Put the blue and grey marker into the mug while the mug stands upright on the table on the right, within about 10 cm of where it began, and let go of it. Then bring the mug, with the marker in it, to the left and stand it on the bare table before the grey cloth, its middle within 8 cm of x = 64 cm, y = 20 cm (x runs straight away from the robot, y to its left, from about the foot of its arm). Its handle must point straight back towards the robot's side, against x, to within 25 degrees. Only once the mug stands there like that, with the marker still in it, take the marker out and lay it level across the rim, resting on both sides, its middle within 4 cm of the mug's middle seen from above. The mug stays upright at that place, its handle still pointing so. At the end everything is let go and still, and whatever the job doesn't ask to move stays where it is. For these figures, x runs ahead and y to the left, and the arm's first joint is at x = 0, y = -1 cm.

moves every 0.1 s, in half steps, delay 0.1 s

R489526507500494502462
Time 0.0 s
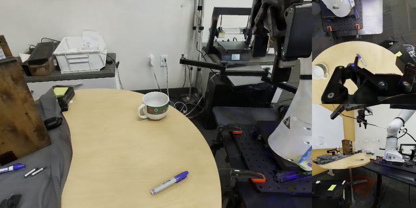C535 R543535323514599502489503401087e646465364

R478554516501488506462
R466578524499484508465
R463594530501480510476
R461598532499478512486
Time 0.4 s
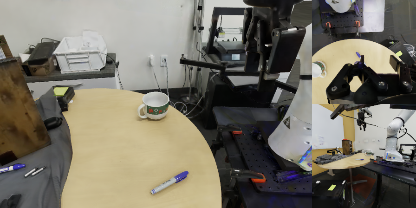C535 R539543325511599502494503400054e644464364

R461596534499478512500
R473568527499482510500
R473566529499482508500
R469568529499480510500
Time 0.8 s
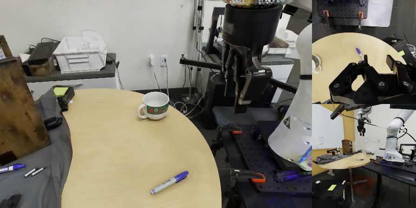C535 R535555328507600502502502400050e642463364

R463580532499478512500
R473566527499484508500
R473570527499482508500
R469572527499480510500
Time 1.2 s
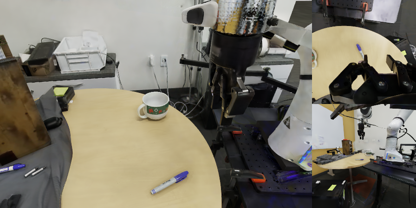C535 R531565331503600502510502400050e638462363

R463582530497478512500
R473564527499484508500
R471568529499484508500
R465570530499482508500
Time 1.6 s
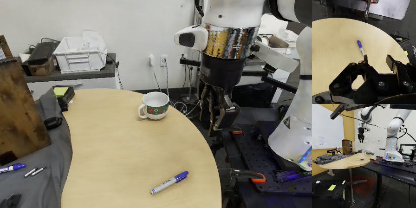C535 R526576334498600501517501401050e632461363

R461582532497478510500
R471566527499482508500
R469570529499482508500
R465572530499482508500
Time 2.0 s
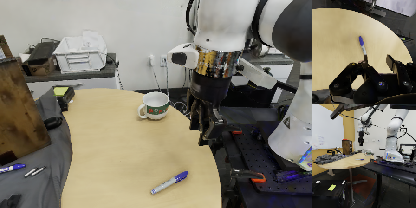C535 R522586336495600499525501403050e624459363

R461582532497480510500
R471564529499484508500
R469570529499482506500
R467574530497480508500
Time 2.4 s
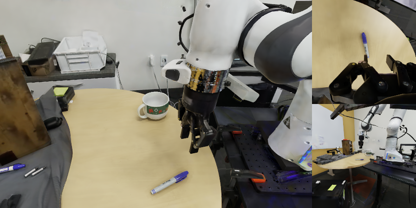C535 R518596339491600498531500405050e613458362

R463578530497480510500
R471568527497484508500
R474562523497486506500
R476552519496486504500
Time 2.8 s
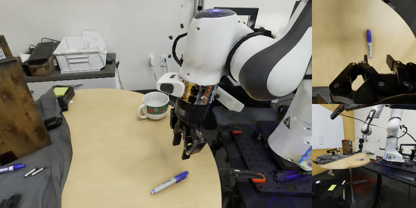C535 R514606343488599495539501408050e601459362

R476544517497488506500
R475536515497490506500
R475530513498492504500
R477524512498492504500
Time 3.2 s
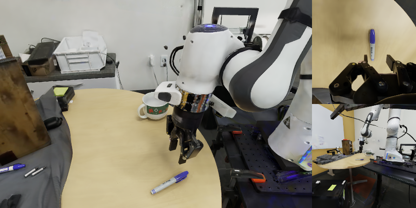C535 R512612344486599493543500410050e593461361

R479520512498492504500
R479518512498494504500
R481518512498494504500
R481518510498494504500
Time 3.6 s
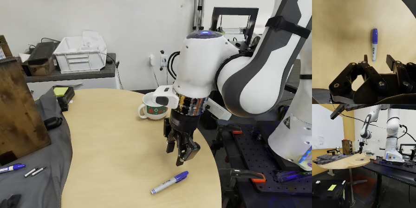C535 R511615345486599492545500411050e589462361

R485514508498496504500
R486508505
R488502503
R490498503
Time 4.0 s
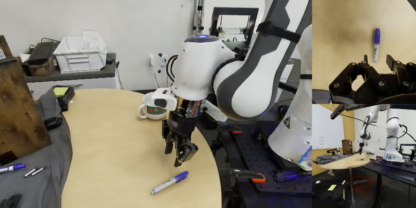C535 R510617346486599492546499411050e586463361

R490498503
R492498503
R494498503
R496500502
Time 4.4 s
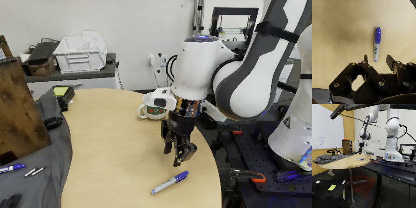C535 R509617346485598492547500412050e586463361

hold
hold
hold
hold
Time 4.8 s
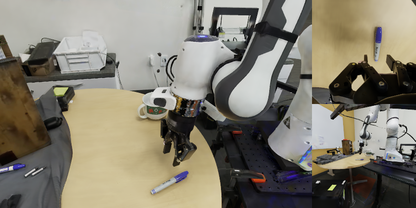C535 R509617346484598492547500412050e584464361

hold
R499528490495498511500
R498556480490498521500
R502564482490498519500
R508578483490498519500e372572606
R507580485488498517500e370586620
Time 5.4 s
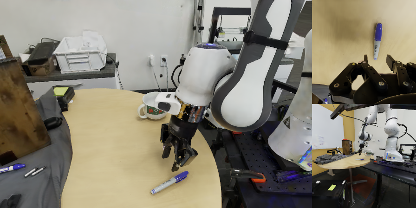C535 R508622344475596488548502412050e576468366

R502576484487500513500
R502566480487498511500
R501550476491498509500
R500538476493498507500
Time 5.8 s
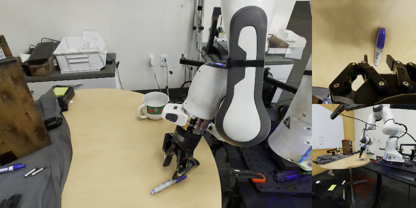C535 R509632344469594484547501412050e562478379

R496530480494498505500
R494524484
R495524490
R496524496
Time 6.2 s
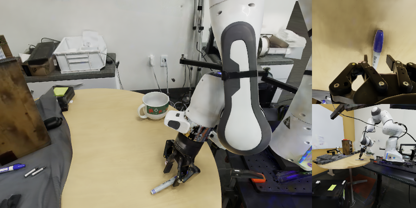C535 R509635341467593483547500412050e556485383

R496526498
R498522498
R498518498
R498512496
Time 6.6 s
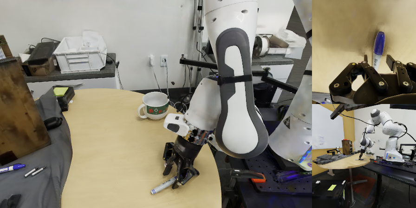C535 R508638341467593482547500412050e554487384

R498508498
R500504498
hold
hold
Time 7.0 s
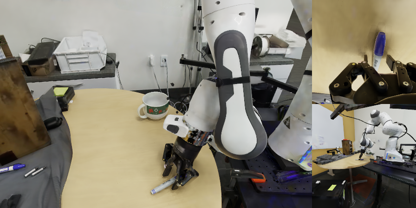C535 R508638341467593482548500412050e553488384

hold
hold
hold
hold
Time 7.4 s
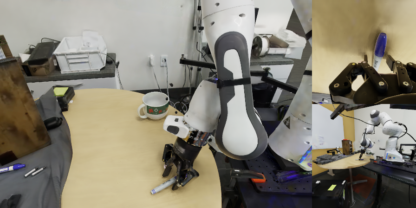C535 R508639341467593482549500413050e553489384

hold
hold
hold
hold
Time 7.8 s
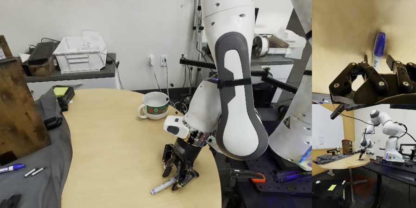C535 R508639341467593482548500412050e553489384

R500498500500500500460
R500498500500500500460
R500498500500500500460
R500498500500500500463
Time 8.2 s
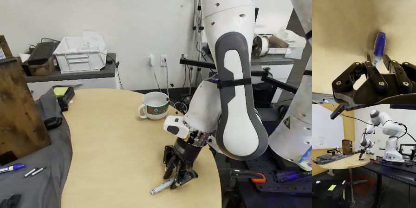C535 R508639341467593482548500412026e553489384

R500498500500500500473
R500498500500500500482
R500498500500500500482
R500498500500500500482
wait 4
R500464516502504496490
R499428532505508491490
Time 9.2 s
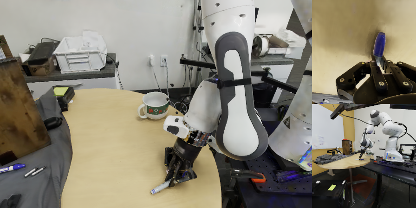C535 R508638341467592482548500412017e555486382

R499402566510516479490
R500384597515522470490
R500372613517526466490
R495362611515530466490e688390394
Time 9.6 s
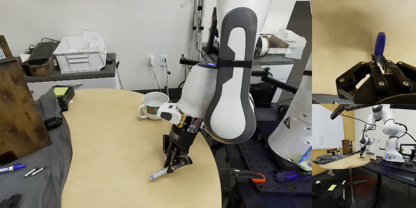C535 R507629354476597490540501409017e568474374

R495360609512534461490e668418450
R503390586509528467490e627444487
R507392610510532461490e606460515
R508410614508530463490
